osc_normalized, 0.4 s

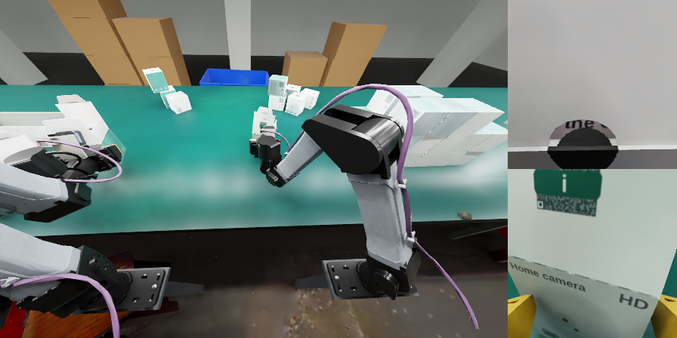R 487 -78 66, 99 -2 -16, -2 -100 1, 73. L 371 510 127, 95 29 -13, 29 -96 -2, 81. Camera -12 -5 466, 64 -4 -76, -4 -100 2

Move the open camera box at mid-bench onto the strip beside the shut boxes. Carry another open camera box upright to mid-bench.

[-0.015, 0.002, 0.008, -0.004, 0.007, -0.038, -1.00, 0.000, 0.000, 0.000, 0.000, 0.000, 0.000, -0.62]
